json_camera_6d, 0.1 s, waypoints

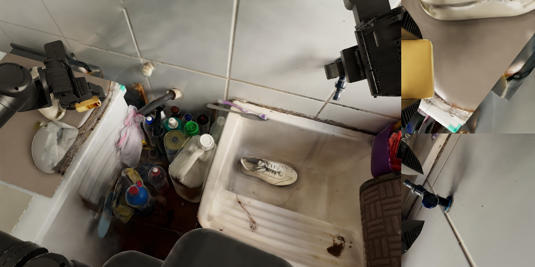R 304 -139 512, 30 -19 93, 90 -26 -35, 62. L -370 -102 845, -12 14 98, 93 -33 16, 78. Camera 751, 0 -45 -89
{"right": {"position": [0.304, -0.139, 0.512], "rotation": [-0.304, -0.948, -0.091, 0.903, -0.256, -0.346], "gripper": 0.062}, "left": {"position": [-0.370, -0.102, 0.845], "rotation": [-0.343, -0.935, 0.093, 0.932, -0.326, 0.157], "gripper": 0.078}}

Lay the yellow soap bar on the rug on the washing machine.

{"right": {"position": [0.309, -0.142, 0.512], "rotation": [-0.263, -0.961, -0.085, 0.915, -0.221, -0.337], "gripper": 0.057}, "left": {"position": [-0.372, -0.098, 0.855], "rotation": [-0.338, -0.937, 0.092, 0.935, -0.323, 0.147], "gripper": 0.037}}
